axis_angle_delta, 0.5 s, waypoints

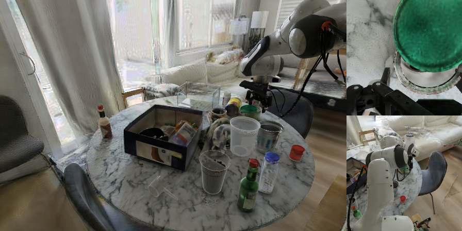R 574 -438 46, -3 2 -100, 99 -15 -3, 88. Camera 120 511 510, 71 -54 -46, -62 -78 -3

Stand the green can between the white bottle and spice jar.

position: 0.9 1.7 -0.6; rotation: -0.63 -0.71 -0.31 1.8; gripper: 8.8
